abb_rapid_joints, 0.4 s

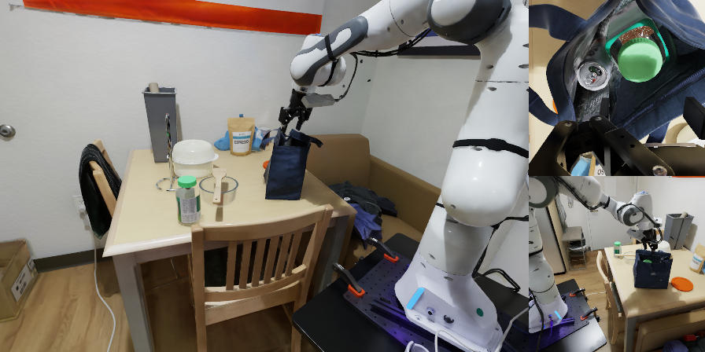R joints 8 4 -18 -117 1 137 -6, 626 -113 280, 27 -5 -96, 11 99 -2, 71. Camera -55 644 537, 67 -62 -42, -66 -75 7
MoveAbsJ [8.0,4.5,-18.3,-116.7,1.2,137.0,-6.0], vmax, fine, tool0;
g_MoveTo 71.4;

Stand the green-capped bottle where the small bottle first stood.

MoveAbsJ [7.9,3.4,-18.2,-118.7,2.7,139.2,-7.9], vmax, fine, tool0;
g_MoveTo 71.5;
